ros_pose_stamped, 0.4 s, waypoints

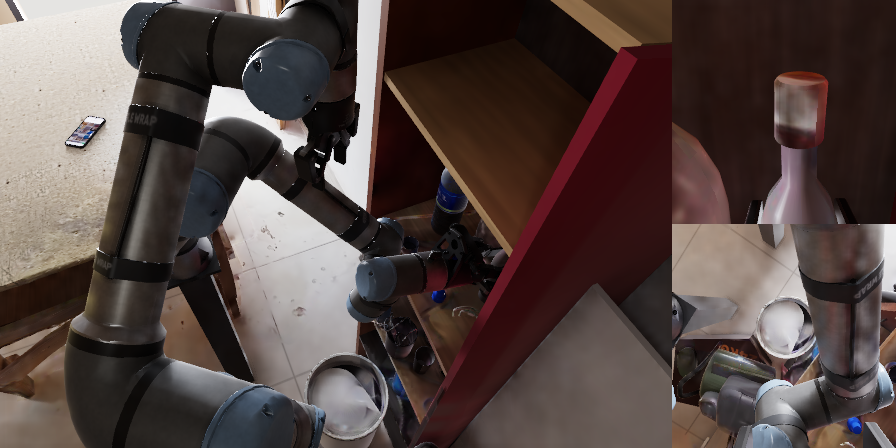R 303 -91 647, 1 1 -100, 82 57 1, 64. L 629 -231 389, 96 -8 -27, -8 -100 0, 43. Camera 113 -574 1194, 23 56 -80, 92 -39 0
right_pose: {position: {x: 0.3029, y: -0.0905, z: 0.6468}, orientation: {x: -0.461, y: -0.887, z: -0.007, w: 0.000}}
right_gripper: {position: 0.0637}
left_pose: {position: {x: 0.6287, y: -0.2313, z: 0.3895}, orientation: {x: 0.795, y: -0.031, z: 0.606, w: 0.024}}
left_gripper: {position: 0.0431}

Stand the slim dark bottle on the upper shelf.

right_pose: {position: {x: 0.3029, y: -0.0905, z: 0.6465}, orientation: {x: -0.462, y: -0.887, z: -0.007, w: 0.000}}
left_pose: {position: {x: 0.6644, y: -0.2656, z: 0.3634}, orientation: {x: 0.795, y: -0.033, z: 0.606, w: 0.026}}
left_gripper: {position: 0.0036}
